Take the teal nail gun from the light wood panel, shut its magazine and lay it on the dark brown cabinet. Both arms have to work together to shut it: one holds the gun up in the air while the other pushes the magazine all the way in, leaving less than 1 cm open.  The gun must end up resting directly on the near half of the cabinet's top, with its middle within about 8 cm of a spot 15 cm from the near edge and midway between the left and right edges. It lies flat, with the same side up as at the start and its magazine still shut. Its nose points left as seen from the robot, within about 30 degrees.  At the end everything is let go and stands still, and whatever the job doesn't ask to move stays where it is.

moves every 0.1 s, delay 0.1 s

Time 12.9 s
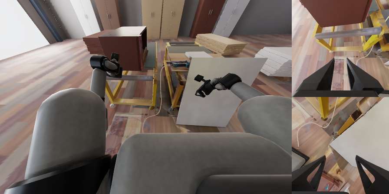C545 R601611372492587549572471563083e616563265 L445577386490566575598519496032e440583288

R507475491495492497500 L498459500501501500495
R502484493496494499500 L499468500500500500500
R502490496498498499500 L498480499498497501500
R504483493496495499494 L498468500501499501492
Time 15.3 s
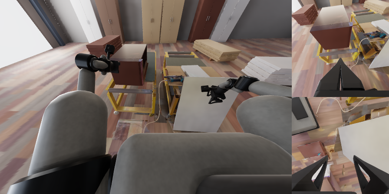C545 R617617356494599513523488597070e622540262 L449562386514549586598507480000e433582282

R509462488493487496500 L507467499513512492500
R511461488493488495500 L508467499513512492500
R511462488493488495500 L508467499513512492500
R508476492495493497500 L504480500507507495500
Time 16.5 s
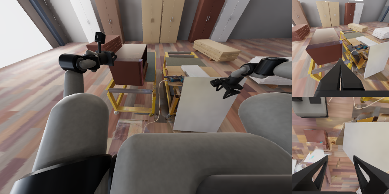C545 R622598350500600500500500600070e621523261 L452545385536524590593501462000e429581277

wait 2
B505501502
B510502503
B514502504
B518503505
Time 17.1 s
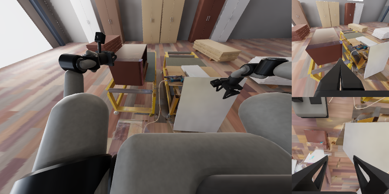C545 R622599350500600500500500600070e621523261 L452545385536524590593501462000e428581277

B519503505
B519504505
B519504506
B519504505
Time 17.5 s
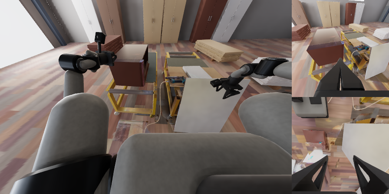C545 R622599350500600500500500600070e621523261 L452545385536524590593501462000e429581277

B519504505
B519504505
B519504505
B519504505
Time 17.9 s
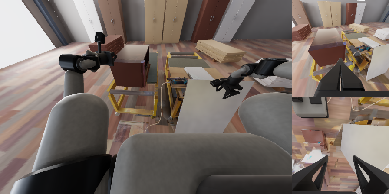C545 R622599350500600500500500600070e621523261 L452545385536524590593501462000e429581277

B519504506
B519504505
B519504505
B519504505
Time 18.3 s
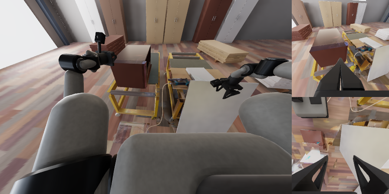C545 R622599350500600500500500600070e621523261 L452545385536524590593501462000e429581277

B519504505
B518503505
B518503506
B518503505
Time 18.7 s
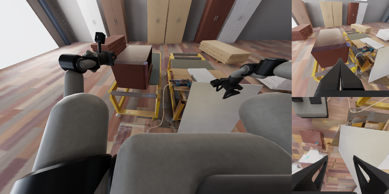C545 R622599350500600500500500600070e621523261 L452545385536524590593501462000e428581277

B519504505
B519504505
B519504505
B519504506
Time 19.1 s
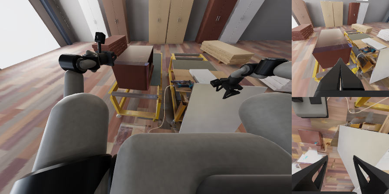C545 R622599350500600500500500600070e621523261 L452545385536524590593501462000e429581277

B519504506
B519504505
B519504505
B519504505
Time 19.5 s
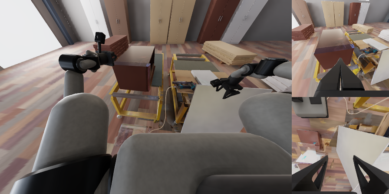C545 R622599350500600500500500600070e621523261 L452545385536524590593501462000e429581277

B519504505
B519504505
B519504505
B519504505
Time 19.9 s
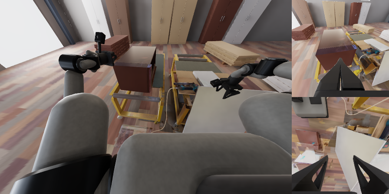C545 R622599350500600500500500600070e621523261 L452545385536524590593501462000e429581277

B519503505
B519503505
B519503505
B519504506
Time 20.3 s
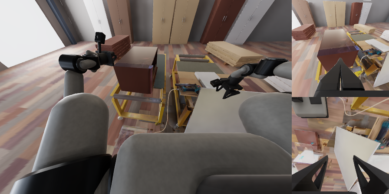C545 R622599350500600500500500600070e621523261 L452545385536524590593501462000e429581277

B519504506
B519504505
B519504505
B519504505
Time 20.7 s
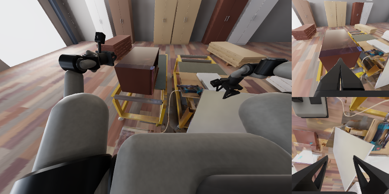C545 R622599350500600500500500600070e621523261 L452545385536524590593501462000e429581277

B519504505
B519504505
B519504505
B519504505
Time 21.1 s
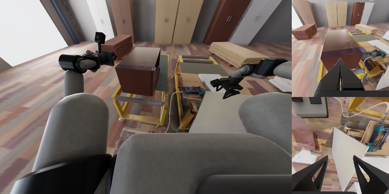C545 R622599350500600500500500600070e621523261 L452545385536524590593501462000e429581277

B519504505
B519503506
B519503505
B519503505
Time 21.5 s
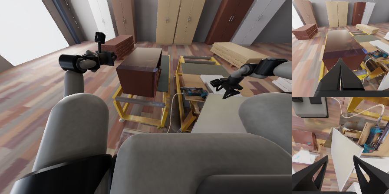C545 R622599350500600500500500600070e621523261 L452545385536524590593501462000e429581277

B519504505
B519504505
B519504505
B519504506
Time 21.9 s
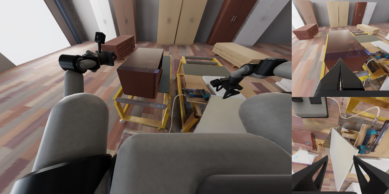C545 R622599350500600500500500600070e621523261 L452545385536524590593501462000e429581277

B519504506
B519504505
B519504505
B519504505
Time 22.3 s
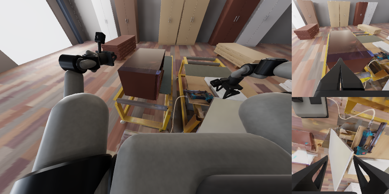C545 R622599350500600500500500600070e621523261 L452545385536524590593501462000e429581277

B519504505
B519503505
B519503506
B519503505
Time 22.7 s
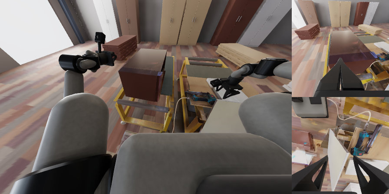C545 R622599350500600500500500600069e621523261 L452545385536524590593501462000e429581277

B519504505
B519504505
B519504505
B519504505
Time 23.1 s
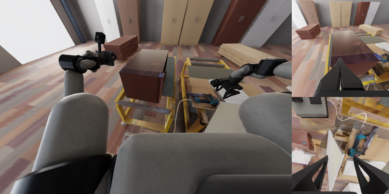C545 R622599350500600500500500600069e621523261 L452545385536524590593501462000e429581277

B519504505
B519504505
B519504505
B519503506
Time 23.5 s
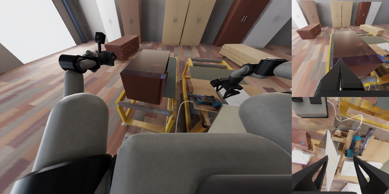C545 R622599350500600500500500600069e621523261 L452545385536524590593501462000e429581277

B519503506
B519503505
B519504505
B519504505
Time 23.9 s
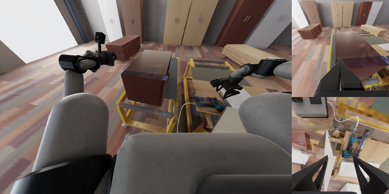C545 R622599350500600500500500600069e621523261 L452545385536524590593501462000e429581277

B519504505
B519504505
B519504505
B519504505
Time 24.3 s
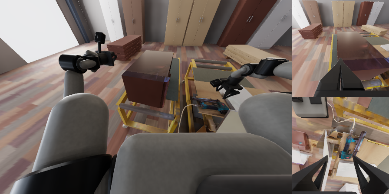C545 R622599350500600500500500600069e621523261 L452545385536524590593501462000e429581277

B519504505
B519503506
B519503506
B519503505
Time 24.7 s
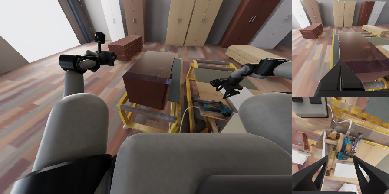C545 R622599350500600500500500600069e621523261 L452545385536524590593501462000e429581277

B519504505
B519504505
B519504505
B519504505
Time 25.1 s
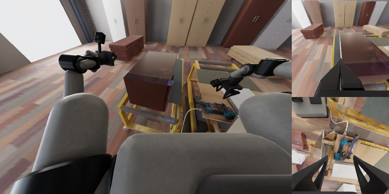C545 R622599350500600500500500600069e621523261 L452545385536524590593501462000e429581277

B519504505
B519504505
B519503505
B519503505
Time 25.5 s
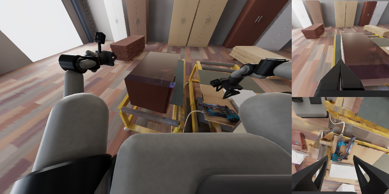C545 R622599350500600500500500600069e621523261 L452545385536524590593501462000e429581277

B519503505
B519504505
B514503504
B509502502
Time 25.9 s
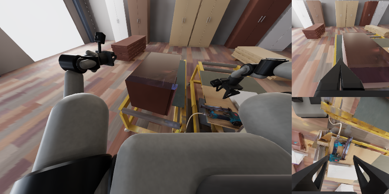C545 R622599350500600500500500600069e621523261 L452545385536524590593501462000e429581277

hold
hold
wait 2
R501500500501501500500e500499500
R506502501501503501500e500500500
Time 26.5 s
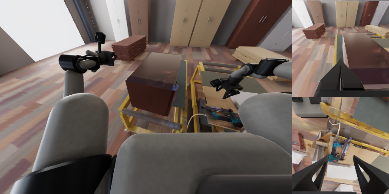C545 R622599349500600499501501600069e621523261 L452545385536524590593501462000e429581277

R514505503502505502500e500503500
R520510502503507504500e500504500
R521515498503508505500e499503501
R522522495501508506500e498505502
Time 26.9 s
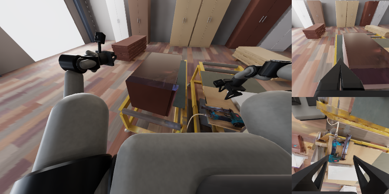C545 R628601349497600503508498600069e621524261 L452545385536524590593501462000e429581277

R522524494501508505500e497505504
R519523497503507504500e496504507
R516519498503506502500e495502508
R518521494502505500500e494501509
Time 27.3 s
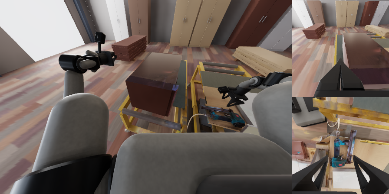C545 R637614344490599503520499598069e620526263 L452545385536524590593501462000e429581277

R516524490500503499500e493501511
R515520490499501498500e493500512
R516512493500500496500e492497512
R517508494500499495500e492495511
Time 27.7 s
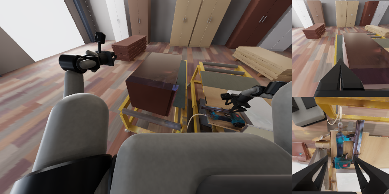C545 R645624338491600501526501597069e618527266 L452545385536524590593501462000e429581277

R517504494500498494500e493495509
R515500496500498494500e494495508
R511498498500498495500e495495506
R507498500500498497500e497497504
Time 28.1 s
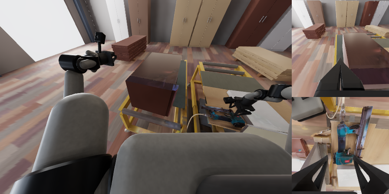C545 R652627334499600499525501597069e615526270 L452545385536524590593501462000e429581277

R502498502e498498502
hold
hold
hold
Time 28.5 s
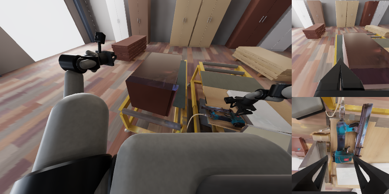C545 R653626334499600500524500597069e614526271 L452545385536524590593501462000e429581277

hold
hold
hold
hold
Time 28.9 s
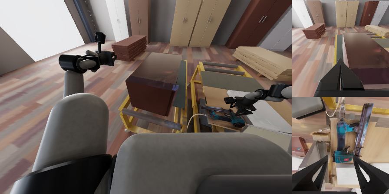C545 R653626334500600500523500597069e614526271 L452545385536524590593501462000e428581277

R500514501 L515501500499505501500
R500529502501499499500 L530503500498511502500
R497536500 L533502500498512503500
R495536498 L529499501499511503500
R498534500 L533501501499512503500
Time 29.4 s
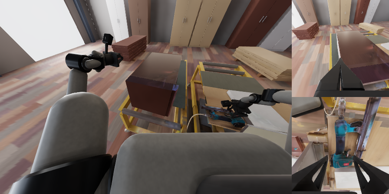C545 R653637335501600501522499598069e613533275 L465548385550528582585501448000e427578278

R499530499499499500500 L530501500499511503500
R497530498 L529500501499510503500
R497527499 L531501502499511504500
R497524498 L530501501499511504500e494481509
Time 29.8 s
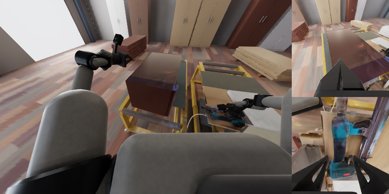C545 R654646336502600501521499598069e612541279 L478550385561531573577501436000e426575281

R497518497 L528499501499511503500e495480509
R498512498 L531500501499512503500
R499508499 L530500500499511503500
R499505498500500501460 L528499501500510503500
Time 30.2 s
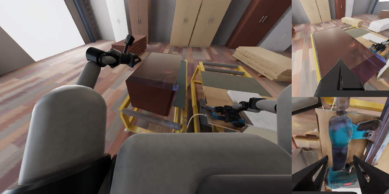C545 R653652336502600500521499598069e610546281 L491552385571535560564501423000e426568285

R499503498500500501460 L532499502499512503500
R500501498500501500460 L531500501499511503500
R500500500500501500462 L530497502500511503500
R500500501501501500462 L533498502500512503500
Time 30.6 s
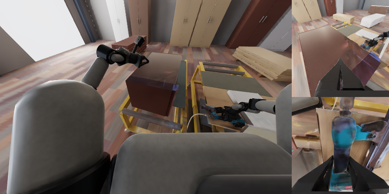C545 R653653335501600500521500598039e610547281 L504554385579540547551501414000e428563291

R500500500501501500462 L532499501500511502500
L532497501500511502500
L531499501499511502500
R499500502 L531498500499511502500
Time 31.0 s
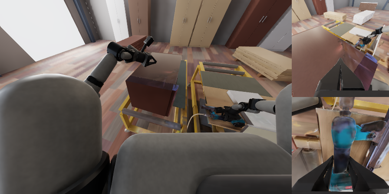C545 R653653335501600500521500598039e610547281 L516556385584543533537500407000e433558297

L518496501501507502500
L514496502501505502500
L514498502500505501500
L516499500500505501500
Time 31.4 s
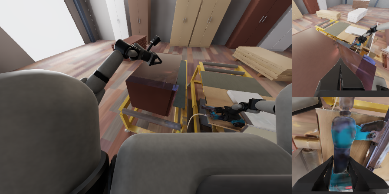C545 R653653335501600500521499598039e610547281 L524556385586545524527500404000e437555301

L513498500500505501500
L510498501500504501500
L508498501
L508498500501503501500
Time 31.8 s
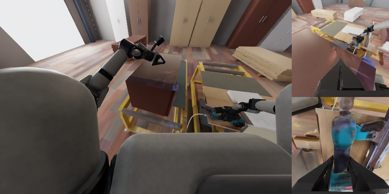C545 R653654335501600500521499598039e610547281 L529557385587546518521499402000e441553304

L507499501500503501500
L507498502500503501500
L506498501
L503498500
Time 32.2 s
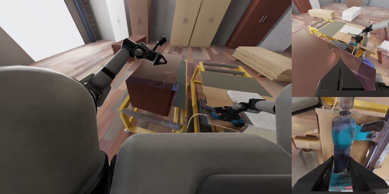C545 R653654335501600500521499598039e610547281 L532557385587546515518498402000e443552305

hold
L499498501
hold
L499498501
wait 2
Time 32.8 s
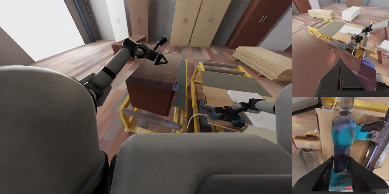C545 R653654335501600500521499598039e610546281 L533557385587547515517499402000e443552305

hold
R500476501
R500453502
R503433506
R515418516504502497490
R520414517505503496490
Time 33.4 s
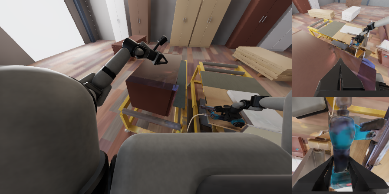C545 R647640334498600497518504598039e613534275 L533557385587547515517499401000e443551305

R517418512504502497490
R507422514504502499490
R502421520505502499490
R495422526507502498490
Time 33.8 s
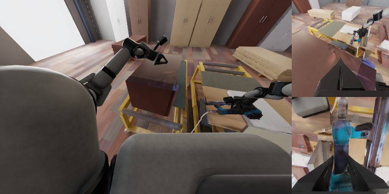C545 R649621333499600494519506598038e614522269 L533557385587547515517499401000e443551305

R492425526507502498490
R486430525506499499490
R483433526506496499490
R478432531507494499490
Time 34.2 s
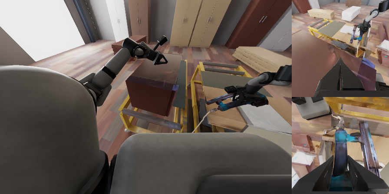C545 R641605336499600491517509598038e613513265 L533557385587547515517499401000e443551305

R491438533510497498490
R489432541513497497490
R500500500500500500471 B500500500
R500500500500500500492
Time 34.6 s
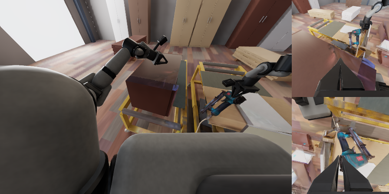C545 R634592344499600497512503599004e612510264 L533557385587547515517499401000e443551305

R501522482493501501500
R501498498
R501490504
R502497497
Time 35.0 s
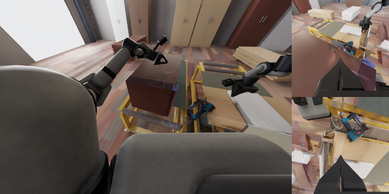C545 R634595343499600495512505599000e612510264 L533557385587547515517499401000e443551305

R502499496
R502499496
R501499497
R501499498
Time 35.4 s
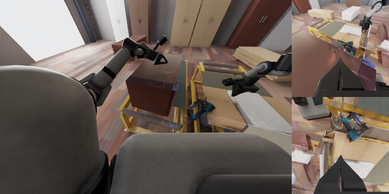C545 R635595342499600494512506599000e612510264 L533557385587547515517499401000e443551305

hold
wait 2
R494512504500495495514
R488525508500491490511
R483527509500490491509
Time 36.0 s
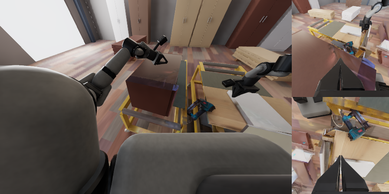C545 R635597342504600493510507599006e612511265 L533557385587547515517499401000e443551305

R478528512499489492511
R483531511499489490510
R484530507499490491506
R480531508499489492512
